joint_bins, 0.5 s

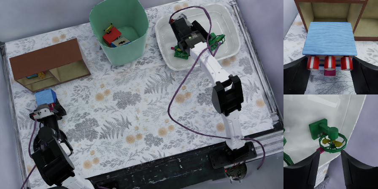R joints 11 133 117 -54 41 -21, 506 -329 121, 39 -60 -70, 25 -67 71, 47. L joints 20 116 30 78 18 1, 433 408 61, 99 3 -12, 4 -100 3, 72. Camera 57 88 1387, 22 -6 -97, -27 -96 0

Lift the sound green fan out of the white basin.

128 128 128 128 129 127 133 125 131 139 121 125 128 84
